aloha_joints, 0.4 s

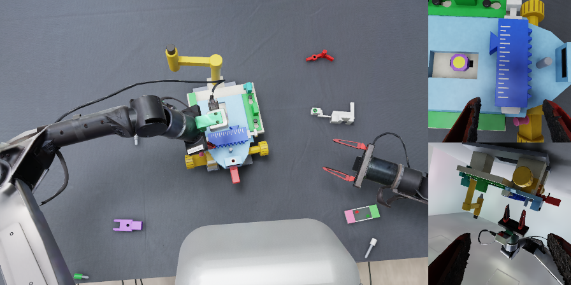R joints -4 102 -62 119 -24 4, 345 -266 146, 47 86 -20, -87 40 -30, 63. L joints -30 150 -71 9 57 5, 426 34 152, 4 -50 -86, -100 -10 1, 55. Camera 169 47 1035, 26 -3 -97, -10 -99 0
[-0.517, 2.615, -1.240, 0.162, 0.990, 0.089, 0.55, -0.069, 1.781, -1.089, 2.082, -0.427, 0.076, 0.63]

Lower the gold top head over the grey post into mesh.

[-0.445, 2.293, -1.475, -0.057, 0.879, 0.352, 0.56, -0.069, 1.781, -1.089, 2.083, -0.427, 0.075, 0.63]
